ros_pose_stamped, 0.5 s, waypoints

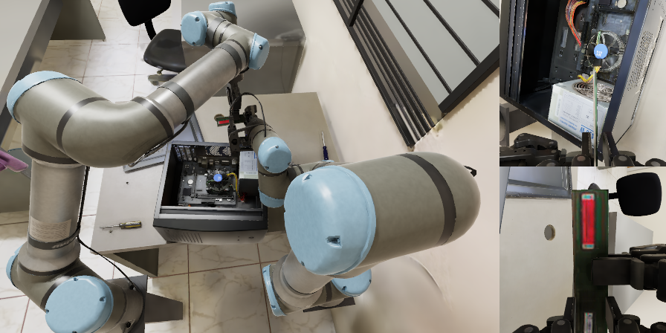R 506 -122 298, 84 11 -53, 53 7 85, 29. L 518 -84 303, -53 -6 -85, 84 11 -53, 14. Camera -60 -14 980, 48 -12 -87, -13 -99 6
right_pose: {position: {x: 0.5056, y: -0.1219, z: 0.2982}, orientation: {x: 0.578, y: 0.656, z: 0.364, w: 0.320}}
right_gripper: {position: 0.0292}
left_pose: {position: {x: 0.5180, y: -0.0843, z: 0.3030}, orientation: {x: -0.636, y: -0.721, z: 0.206, w: 0.183}}
left_gripper: {position: 0.0137}

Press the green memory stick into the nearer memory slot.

right_pose: {position: {x: 0.5054, y: -0.1219, z: 0.2981}, orientation: {x: 0.578, y: 0.657, z: 0.364, w: 0.319}}
right_gripper: {position: 0.0189}
left_pose: {position: {x: 0.5147, y: -0.0848, z: 0.2996}, orientation: {x: -0.635, y: -0.721, z: 0.206, w: 0.184}}
left_gripper: {position: 0.0001}
